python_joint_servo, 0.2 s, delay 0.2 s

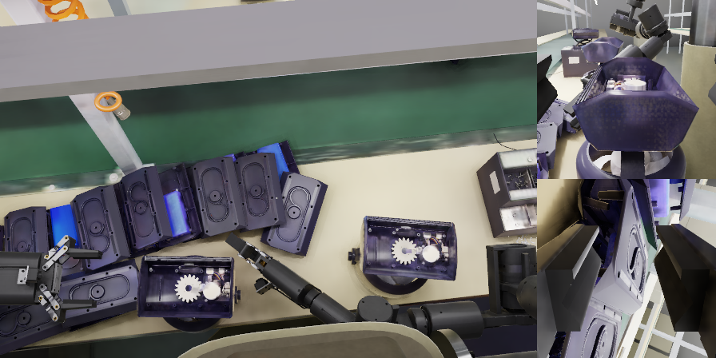R joints -72 84 3 -100 -40 51 -37, 316 75 82, 67 65 -36, 11 39 91, 29. L joints -86 -29 137 -74 22 -93 -38, 246 330 227, -12 -99 8, -99 12 -1, 76. Camera 60 37 1232, 32 -3 -95, -10 -99 0
right.servo_j([-1.254, 1.458, 0.045, -1.747, -0.691, 0.884, -0.637])
right.gripper.move(0.029)
left.servo_j([-1.508, -0.498, 2.383, -1.297, 0.385, -1.615, -0.666])
left.gripper.move(0.076)

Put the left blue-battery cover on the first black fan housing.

right.servo_j([-1.241, 1.524, 0.084, -1.581, -0.715, 0.778, -0.579])
right.gripper.move(0.028)
left.gripper.move(0.078)
